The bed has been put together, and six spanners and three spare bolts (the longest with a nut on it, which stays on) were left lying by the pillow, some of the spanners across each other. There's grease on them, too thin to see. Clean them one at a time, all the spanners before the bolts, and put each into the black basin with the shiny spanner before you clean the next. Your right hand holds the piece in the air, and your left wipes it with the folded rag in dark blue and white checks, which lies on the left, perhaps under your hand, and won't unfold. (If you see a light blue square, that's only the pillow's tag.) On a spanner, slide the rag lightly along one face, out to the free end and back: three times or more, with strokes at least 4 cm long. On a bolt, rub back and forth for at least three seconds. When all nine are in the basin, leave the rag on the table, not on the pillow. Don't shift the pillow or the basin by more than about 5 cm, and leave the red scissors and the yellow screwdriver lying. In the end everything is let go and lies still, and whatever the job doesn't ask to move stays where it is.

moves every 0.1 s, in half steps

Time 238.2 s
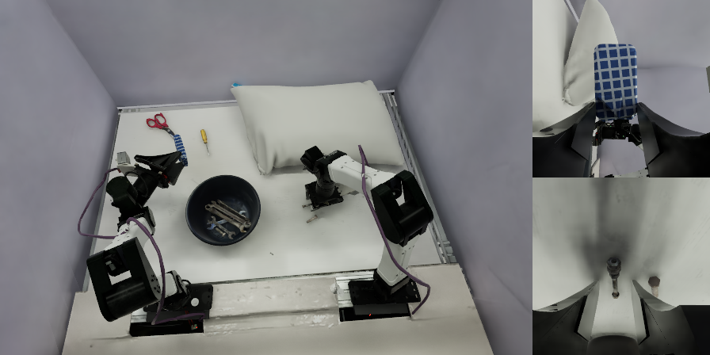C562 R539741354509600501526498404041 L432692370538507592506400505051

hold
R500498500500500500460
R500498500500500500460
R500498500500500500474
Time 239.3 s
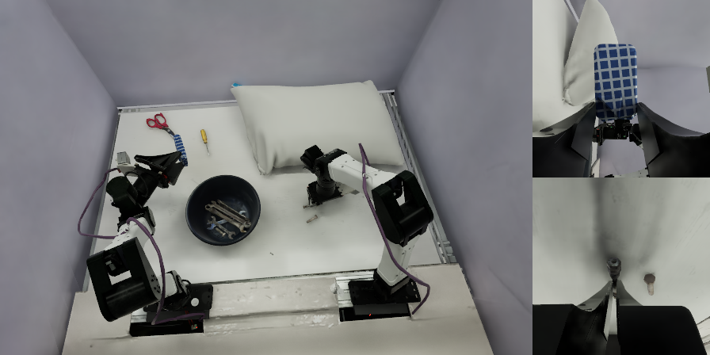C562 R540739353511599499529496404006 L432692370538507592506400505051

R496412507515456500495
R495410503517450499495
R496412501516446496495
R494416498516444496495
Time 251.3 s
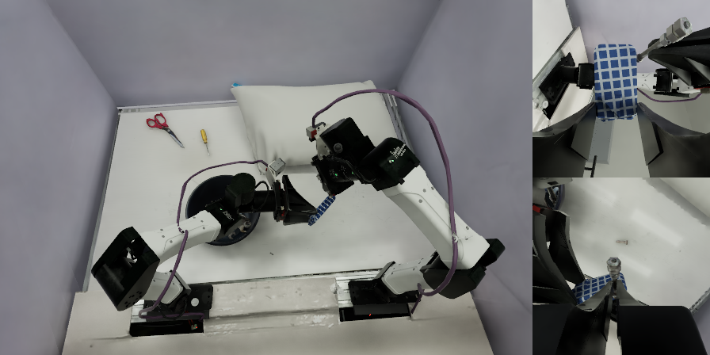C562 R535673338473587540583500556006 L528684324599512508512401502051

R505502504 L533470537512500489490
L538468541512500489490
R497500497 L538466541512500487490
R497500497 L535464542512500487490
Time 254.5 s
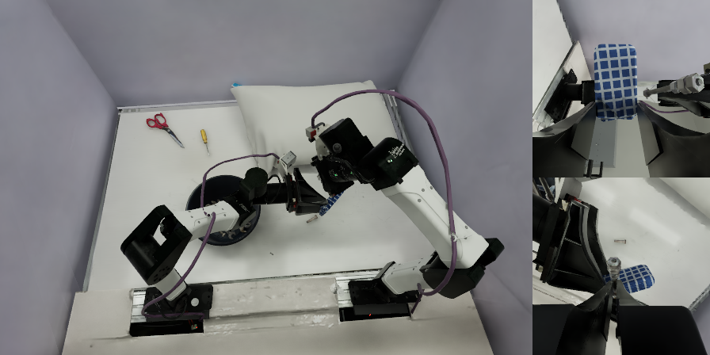C562 R536673338474588540583499556006 L536688332599506509507400497051

L491516495
L491518495
L491518495
L493516496
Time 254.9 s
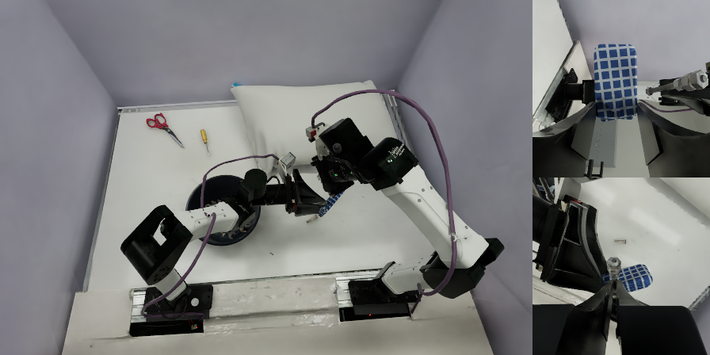C562 R536673338474588540583499556006 L536689331599506509507400497051

L494510498
L496504499
hold
hold
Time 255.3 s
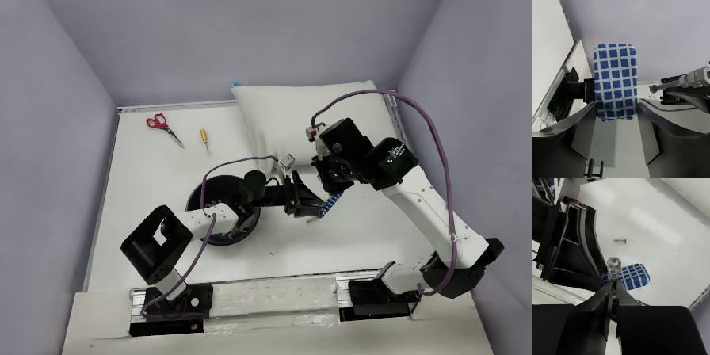C562 R536673338474588540583499556006 L536690331599506509507400497051

hold
hold
L472504504500492500490
L446510507500484500490
L419508511500476500490
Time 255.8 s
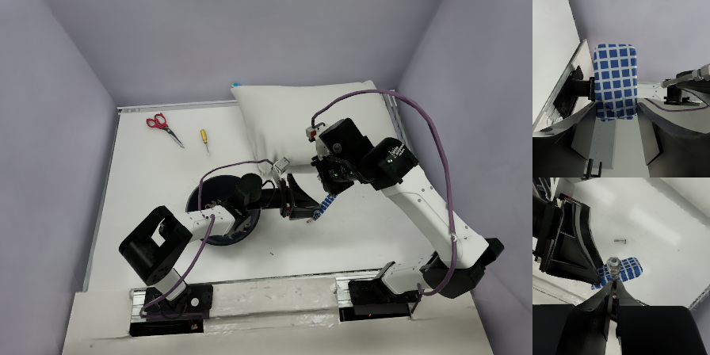C562 R536673338474588540583499556006 L531695331599510511510400501051

L409488517506472495490
L411470523511470493490
R486506504500496500495 L414472530511470493490
R473512506 L414480535507468496490
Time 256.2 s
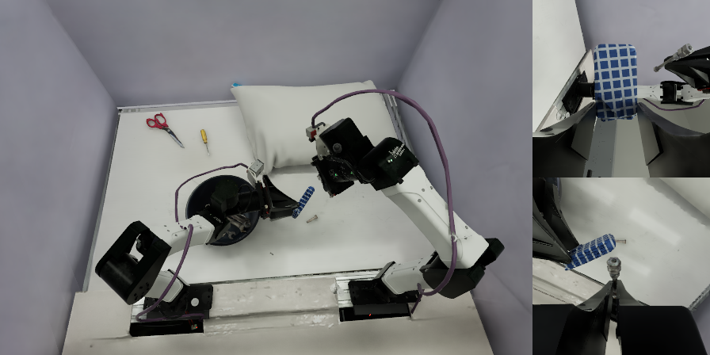C562 R536673338474588540583499556006 L516694333597508524508400500051

R460518509500492500495 L414488537505468497490
R462518509500492500495 L440488526505476497490
R442528514500490500495 L441490528504478499490
R427534520500488500495 L438492532502476501490
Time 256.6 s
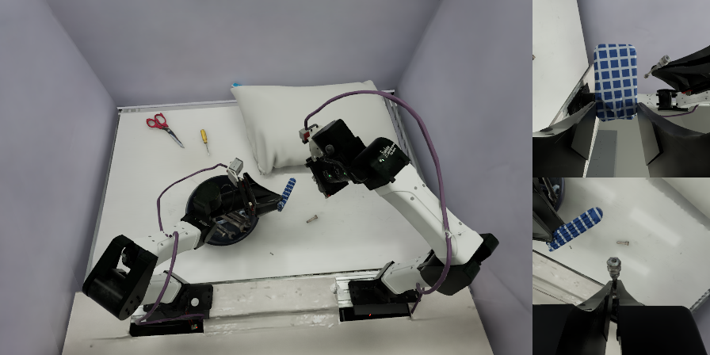C562 R532675338473588539581499558006 L505693338593507537507400500051

R410542523500486500495 L419494538502472501490
R427534520500488500495 L440494526502480501490
R424530523503490503495 L443496523500482500490
R420526522505488506495 L441502522498482501490
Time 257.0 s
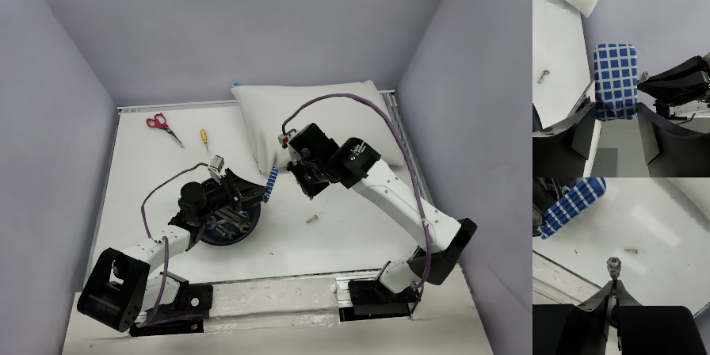C562 R522681340473589535577499563006 L495692343587505549506400499051

R405532526505486506495 L424504529498478501490
R419532519503488503495 L442498520499482502490
R419536519501486502495 L444498519499484502490
R417534519501486502495 L442502518498484501490
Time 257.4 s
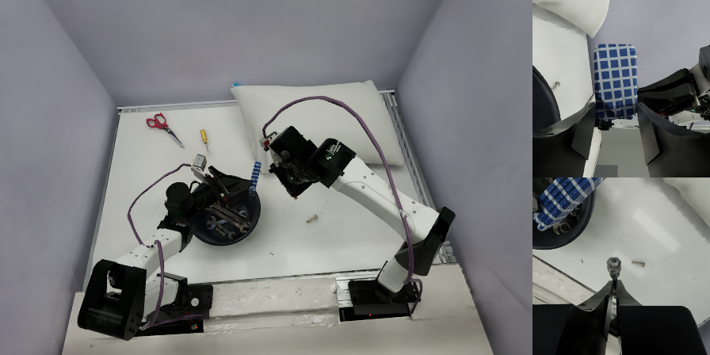C562 R513686341471590534574499567006 L485692348581505558506400499051

R404534521503484505495 L424504529498478501490
R421532518501486502495 L444504521496484501490
R419536513501484502495 L446502519498484501490
R417534513501482502495 L442502518498484501490
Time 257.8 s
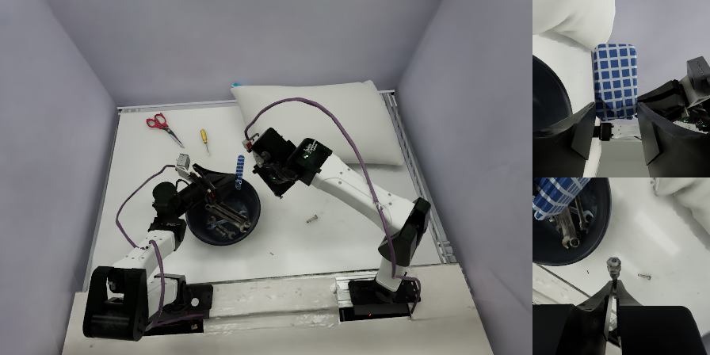C562 R502690344470590532571499571006 L474692353573505568506400500051

R403536517501480504495 L425502527498478501490
R421534512501482502495 L444502521498484501490
R422544508499480502495 L446502519498484501490
R422548504499480502495 L443502523498484501490
